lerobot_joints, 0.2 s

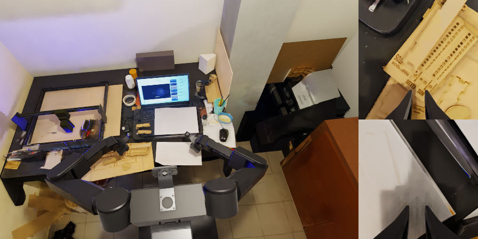R joints -37 41 64 -94 -46 -1 59, 427 -169 39, 30 21 -93, 74 -66 9, 18. L joints 55 -54 -82 87 62 -18 -47, 437 267 70, 21 -27 -94, -81 -59 -1, 15. Camera -161 -49 1335, 52 -3 -85, -9 -100 -3
{"right_j1.pos": -36.5, "right_j2.pos": 41.2, "right_j3.pos": 64.4, "right_j4.pos": -94.5, "right_j5.pos": -45.9, "right_j6.pos": -0.8, "right_j7.pos": 59.0, "right_grip.pos": 18, "left_j1.pos": 54.9, "left_j2.pos": -53.7, "left_j3.pos": -82.2, "left_j4.pos": 86.6, "left_j5.pos": 62.1, "left_j6.pos": -17.6, "left_j7.pos": -47.1, "left_grip.pos": 15}

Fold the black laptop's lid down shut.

{"right_j1.pos": -40.7, "right_j2.pos": 42.2, "right_j3.pos": 65.4, "right_j4.pos": -92.3, "right_j5.pos": -44.1, "right_j6.pos": 6.8, "right_j7.pos": 57.6, "right_grip.pos": 0, "left_j1.pos": 55.7, "left_j2.pos": -50.0, "left_j3.pos": -81.3, "left_j4.pos": 79.6, "left_j5.pos": 62.5, "left_j6.pos": -18.2, "left_j7.pos": -44.5, "left_grip.pos": 3}
